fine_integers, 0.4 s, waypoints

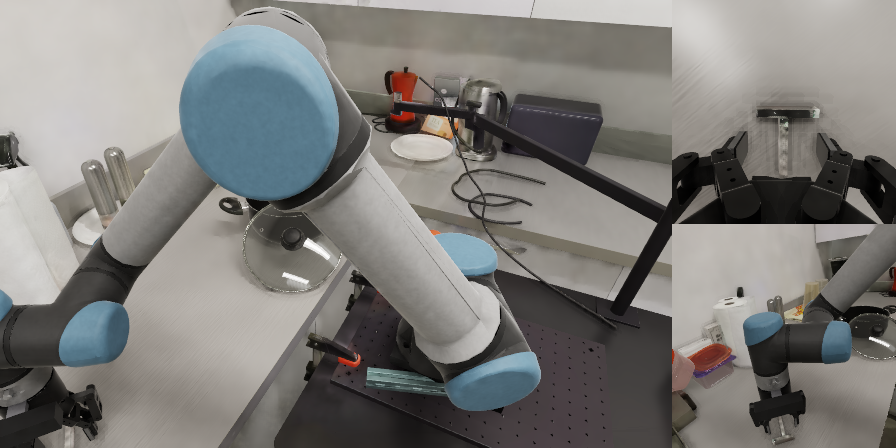R -406 486 26, 0 0 -100, -77 64 0, 62. Camera -521 -38 675, 74 35 -58, 43 -91 0
-40626,48621,2624,13375,-28402,30,6202

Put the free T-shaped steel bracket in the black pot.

-40547,48936,2417,13368,-28402,20,6194
